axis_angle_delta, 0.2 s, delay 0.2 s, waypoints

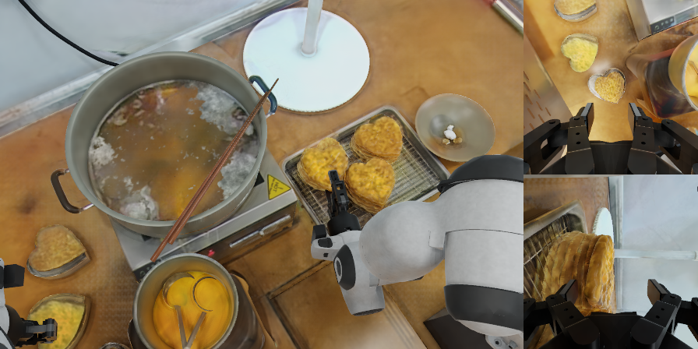R 481 -199 120, 92 -36 -18, 16 -6 98, 80. L 421 458 422, 0 0 -100, -39 -92 0, 40. Camera 196 171 1182, 34 -20 -92, -51 -86 0

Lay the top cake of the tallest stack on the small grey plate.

right rotation: 0.22 -0.24 -0.95 0.9; gripper: 4.0
left position: 0.0 0.0 0.0; rotation: -0.83 0.14 -0.53 0.3; gripper: 4.0
